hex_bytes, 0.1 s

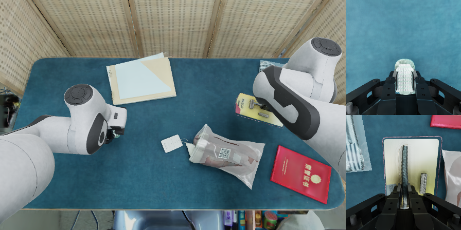R 358 707 321, -1 100 -1, -30 -1 -95, 8. L -233 785 231, -1 100 -1, -4 -1 -100, 21. Camera 871, 1 93 36, 100 -1 0

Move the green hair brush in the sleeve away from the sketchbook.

71E91780A7FE7F4843FE975288780180680770AFFD
